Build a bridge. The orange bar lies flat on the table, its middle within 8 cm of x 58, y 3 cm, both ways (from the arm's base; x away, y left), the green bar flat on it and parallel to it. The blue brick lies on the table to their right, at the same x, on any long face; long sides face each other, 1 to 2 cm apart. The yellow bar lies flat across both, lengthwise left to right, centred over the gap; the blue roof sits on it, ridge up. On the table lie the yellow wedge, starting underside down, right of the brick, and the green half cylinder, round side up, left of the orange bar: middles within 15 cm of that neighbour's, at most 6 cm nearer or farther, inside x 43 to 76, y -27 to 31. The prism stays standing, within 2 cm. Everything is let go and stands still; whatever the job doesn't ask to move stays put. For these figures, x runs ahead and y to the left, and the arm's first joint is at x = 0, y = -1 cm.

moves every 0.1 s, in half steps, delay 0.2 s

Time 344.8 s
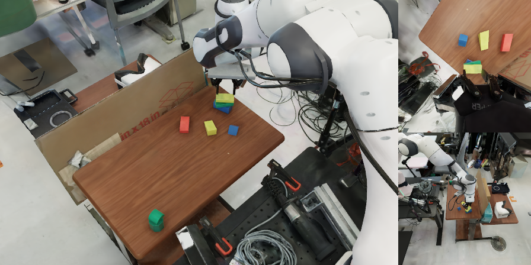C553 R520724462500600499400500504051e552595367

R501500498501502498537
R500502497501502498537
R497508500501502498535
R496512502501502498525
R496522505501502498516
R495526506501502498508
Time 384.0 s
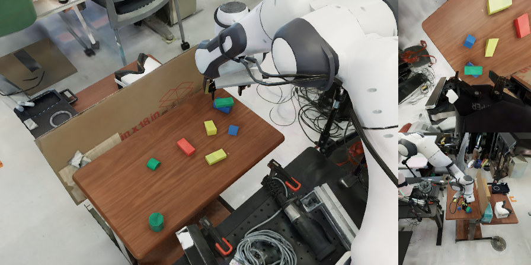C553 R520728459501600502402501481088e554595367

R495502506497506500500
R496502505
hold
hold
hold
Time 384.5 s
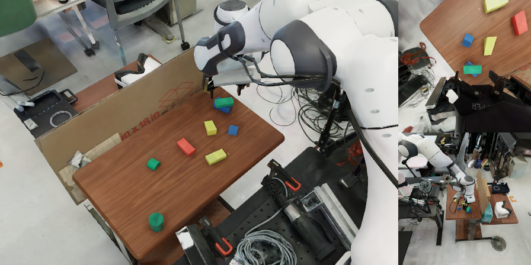C553 R519728460500600500401500484088e553596368

hold
hold
hold
hold
hold
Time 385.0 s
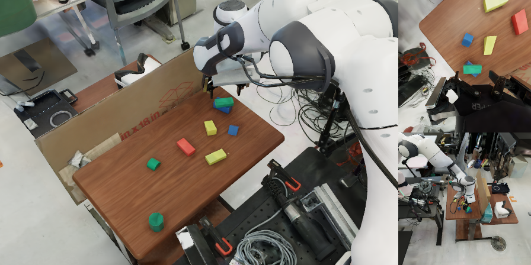C553 R519728460500600500401500484088e553596368

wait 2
R500510500
R500520503
R499528504
R498524506
R496524507
R495522509
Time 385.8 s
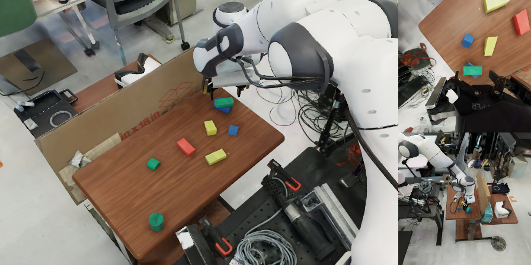C553 R519731459501600499401501484088e552597368

R496522507
R495522509
R496520507
R496518507
R495514509
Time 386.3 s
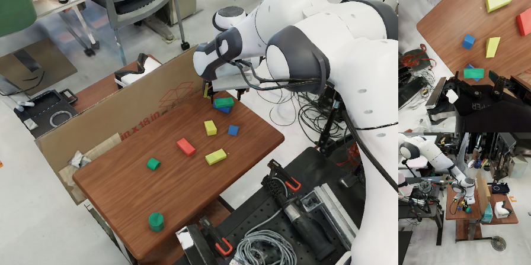C553 R520734459501600498401501484088e552599369

R495510509
R495508509
R494506511
R494506511
R494506511
R496506507
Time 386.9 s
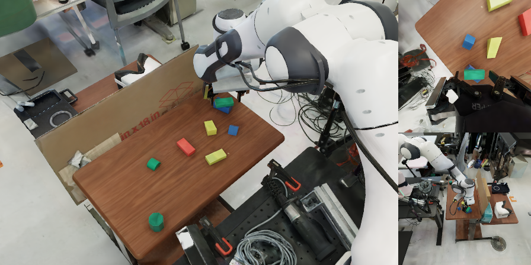C553 R520735459501600499401501484088e552600369

R496504505
R497502503
hold
hold
hold
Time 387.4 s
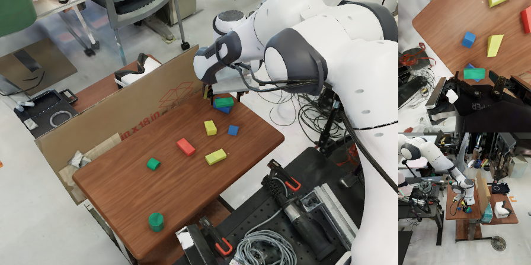C553 R519736460501600500401501484088e552600369

hold
hold
hold
hold
hold
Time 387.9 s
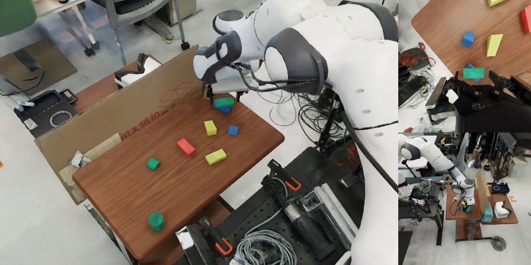C553 R519736460500600500401500484088e552601370

hold
hold
R498500499498498499460
R501500498498498499460
R501500498498498499460
R501500498498498499460
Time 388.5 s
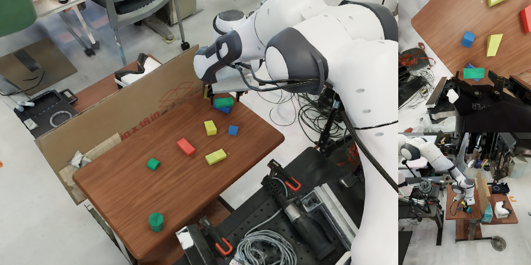C553 R519736460500600500401500484075e552601370

R501500498498498499460
R503500497498500499460
R499484494498504499460
R496466492500510500460
R480454471500526500490
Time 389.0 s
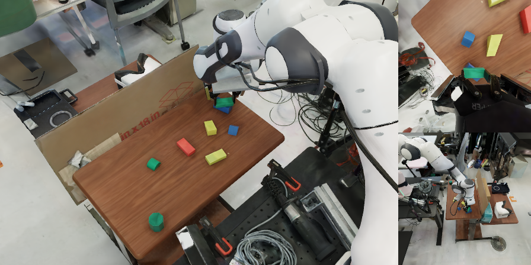C553 R519735460500600500401500484060e552600369

R465444448500542500490
R469452446498536499490
R464458430500540497490
R463466418500548497490
R477474430500542497490
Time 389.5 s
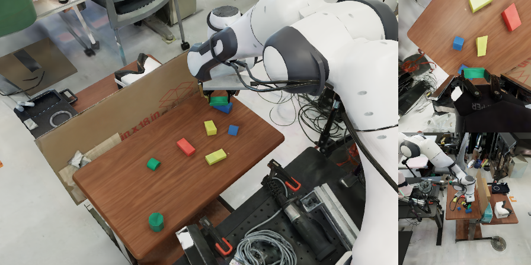C553 R512730456499600500400499499060e549597366

R471476425501544498490
R468478422501548498490
R479480437503542500490
R473482432504544498490
R468484428506550499490
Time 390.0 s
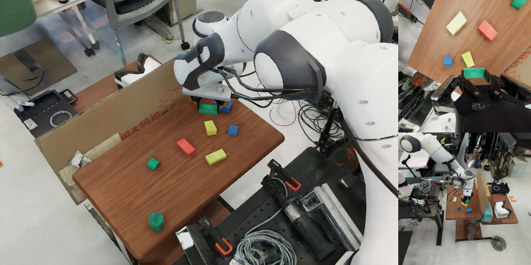C553 R504729444500600498403501524060e544593360

R477484440506542499490
R470488432506544499490
R468490428504550501490
R478490441504542501490
R478494441504540501490
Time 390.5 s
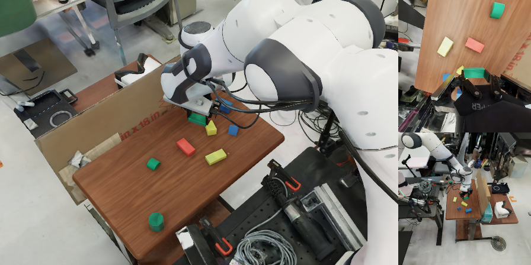C553 R496729434501600498412502547060e539590354

R482496446504540501490
R482498449504540501490
R489496457504532501490
R492498465506528499490
R499502473506526499490
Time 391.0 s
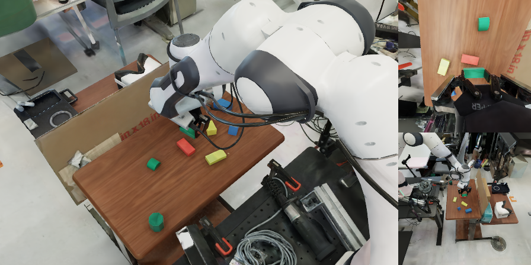C553 R489731425500600498423502563060e535590350

R501504477504524501490
R501506483504522501490
R501508486504520501490
R500510487506520499490
R500510487506518499490
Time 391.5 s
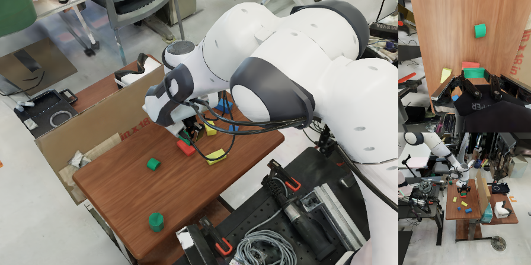C553 R488733421500600498430502571060e533590348

R500510487506516499490
R504506493506514499490
R507502495506512499490
R508498499506510499490
R508496499504508501490
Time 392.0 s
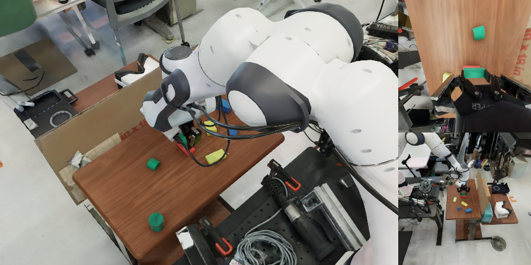C553 R486735419501600498433502575060e532591347

R508496499504508501490
R507496498504508501490
R507496498504506501490
R504494495
R502494494
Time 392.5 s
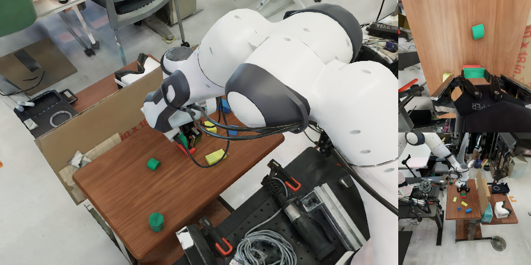C553 R487735420500600499436501577060e532591347

R501492496
R503492497
R501492498
R501494498
hold
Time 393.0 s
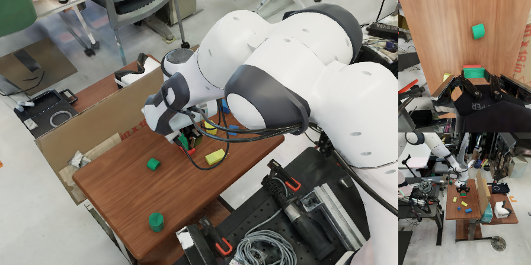C553 R487735419500600500436500577060e532590346

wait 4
R499508502
R499514502
R500518500
R499524502
R497530503
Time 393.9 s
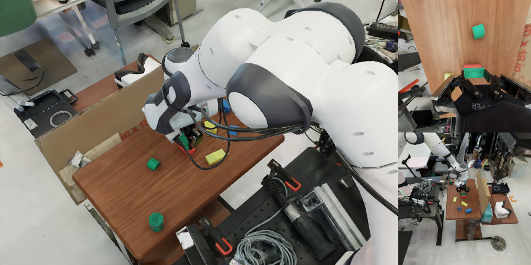C553 R488735419500600500437500577060e532590346

R496528505
R495526506
R494522508
R492518509
R492516509
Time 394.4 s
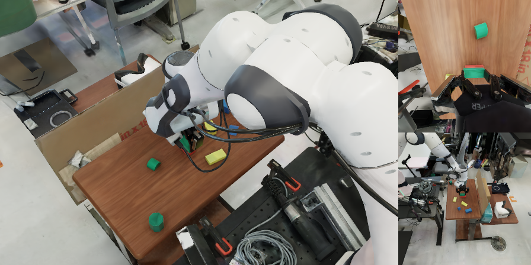C553 R488737418501600500437501577060e531590346

R492514509
R492514509
R492514509
R492510509
R494506508
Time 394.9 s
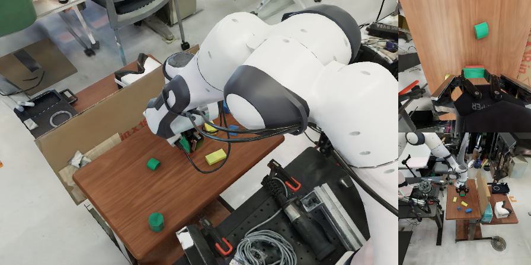C553 R488738418500600500437500578060e531591346

R495502506
hold
hold
hold
hold
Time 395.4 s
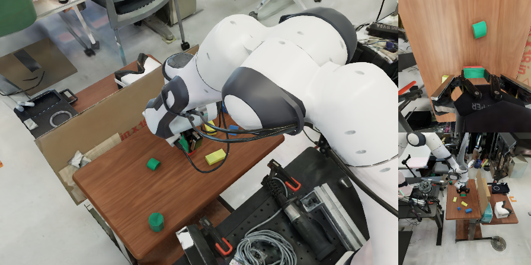C553 R487739419500600500436500577060e531593347

R503500497
R503500497
R503500497
R503500497
R503500497
R503500497
R503498497498502499528
R503498497498502499528
R506484492498500499528
R510470488498500499522
R522448508498496499512
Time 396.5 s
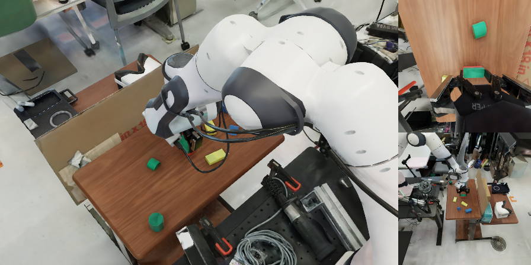C553 R487739419500600500436500577075e531592347

R535428526500490497500
R552428547500486497500
R563438562500482497500
R567454567500482497500
R566468574500482497500
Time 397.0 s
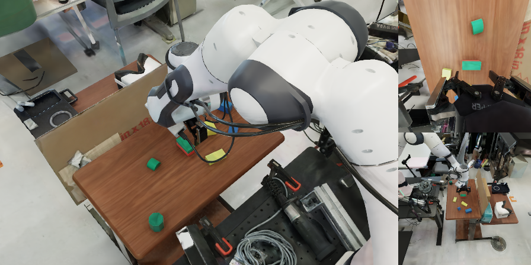C553 R492731425499600499433500574088e534589348

R561478578500480497500
R555482578500480497500
R551490580501480496500
R550498582503480497500
R548506583501480496500
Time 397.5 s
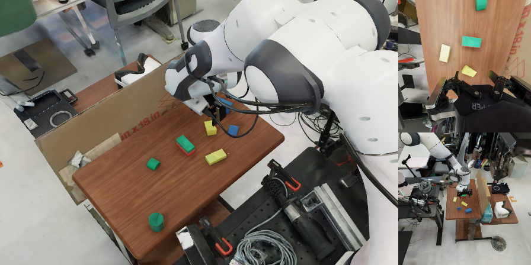C553 R504726439499600499425500567088e541589354

R547516582501480496500
R542520578501482496500
R536520570501484496500
R529520560501486496500
R519514546501488496500
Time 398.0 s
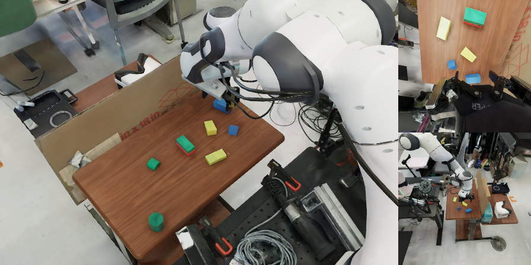C553 R514727452499600499419499559088e545592360

R512518539501490496500
R509518530501490496500
R508520528501492496500
R508520525501492496500
R509518523501494496500
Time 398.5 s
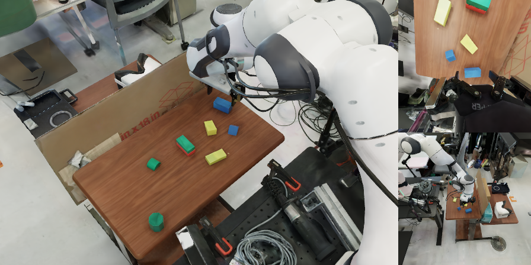C553 R517730458499600500416499555088e546597364

R509518523501494496500
R511516522501494496500
R508514519501494496500
R506510515500494497500
R503506513
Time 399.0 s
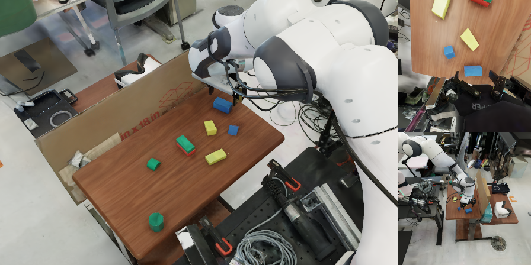C553 R518733460499600500415499553088e547600366

R501504511
R502502510
R501502508
R502502507
R502502504
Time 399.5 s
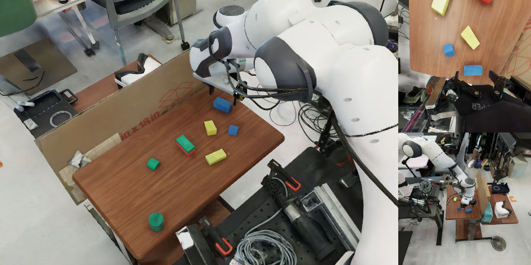C553 R518733461499600499414499551088e547601367

hold
hold
hold
hold
hold
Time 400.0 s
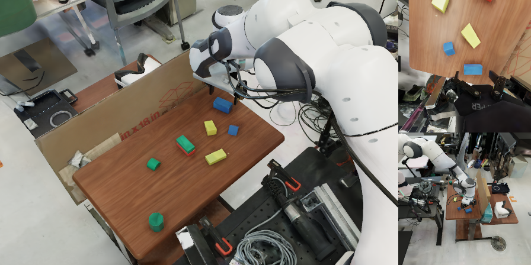C553 R519733462500600499414500550088e547602368

R497514503
R498524506
R496532507
R498528509
R498526506
R498522506
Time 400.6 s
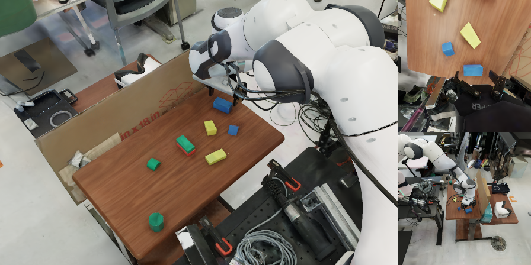C553 R518737462500600499414501551088e547604368

R499520504
R499520504
R499516504
R499516504
R497516503
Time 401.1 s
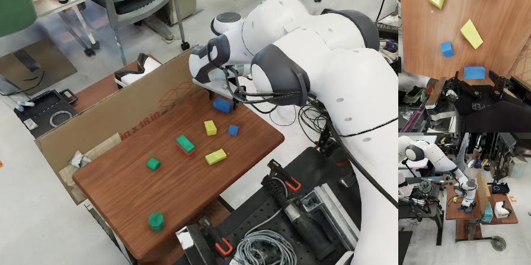C553 R519740461501600498414502551088e547606369

R498512506
R498508506
R496504507
R496502507
R496502507
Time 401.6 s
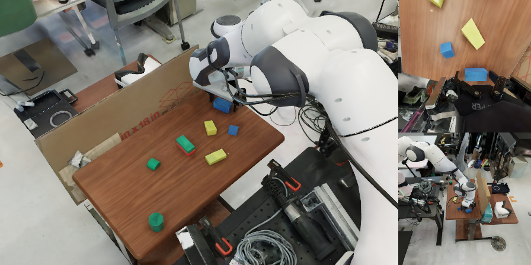C553 R519742461501600497414502551088e546607370

R496502507
R499504504
R499504502
hold
hold
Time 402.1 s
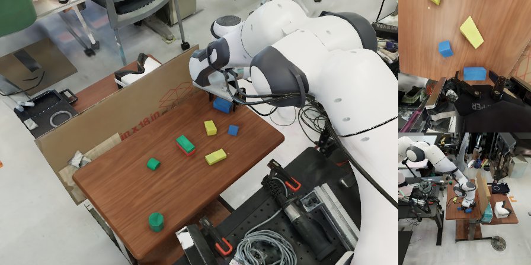C553 R519742462501600499414501551088e546608370

hold
hold
hold
hold
hold
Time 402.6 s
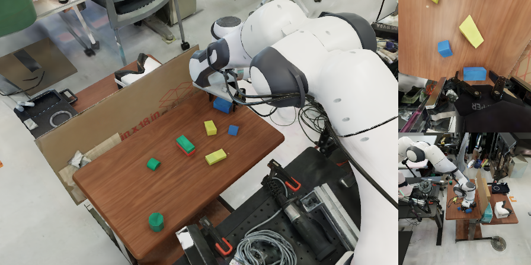C553 R518742462500600500414500551088e546608370

hold
R503498497500500500460
R501498498501500498460
R501498498501500498460
R501496498501500498460
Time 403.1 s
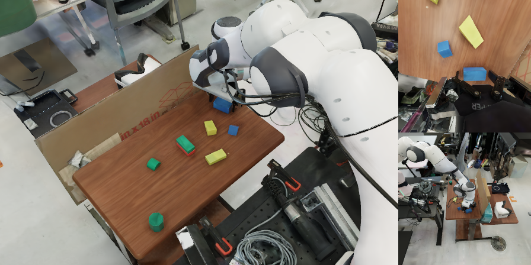C553 R518743462500600500414500551076e546608370

R500496497498500499460
R500496497498500499460
R499480494498502499460
R498464493498504499460
R484442472498510499490
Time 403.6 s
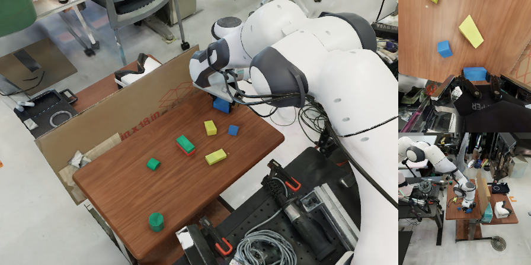C553 R518743462500600500414500551060e546607369

R473426447498516499490
R464430424497520497490
R458438409497522497490
R459450405497522497490
R461464406498522499490
